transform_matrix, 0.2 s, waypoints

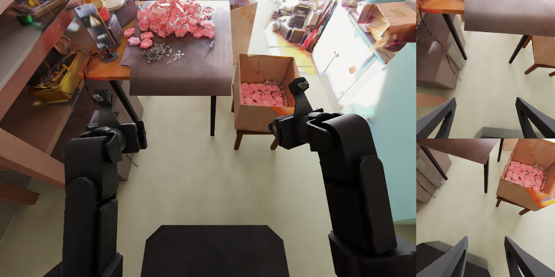R 489 -159 526, 63 23 -75, 34 -94 0, 45. L 481 237 515, 73 6 -68, 9 -100 0, 75. Base. Camera 218 25 921, 50 0 -86, 0 -100 0
right matrix: 0.702 0.339 0.626 0.489 0.251 -0.941 0.228 -0.159 0.666 -0.003 -0.746 0.526; gripper: 0.045
left matrix: 0.681 0.089 0.727 0.481 0.063 -0.996 0.063 0.237 0.730 0.003 -0.684 0.515; gripper: 0.075
base: 0.000 0.000 0.000

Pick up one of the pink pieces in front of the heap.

right matrix: 0.703 0.339 0.625 0.489 0.251 -0.941 0.228 -0.159 0.665 -0.003 -0.746 0.526
left gripper: 0.076
base: 0.010 0.002 -0.001
